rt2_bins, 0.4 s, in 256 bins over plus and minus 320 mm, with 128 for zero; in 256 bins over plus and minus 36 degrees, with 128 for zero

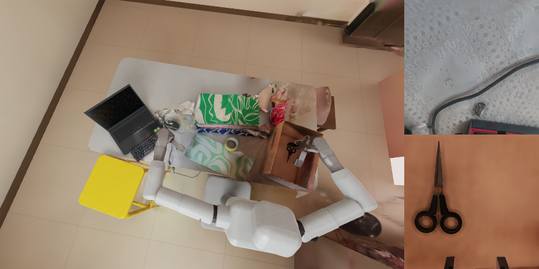R 488 -316 110, 16 -1 -99, 22 98 2, 41. L 397 582 63, 7 13 -99, -88 47 0, 33. Camera 149 284 1251, 27 5 -96, 16 -99 0

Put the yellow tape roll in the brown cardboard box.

0 141 166 187 130 105 171 106 128 128 128 128 128 128 134
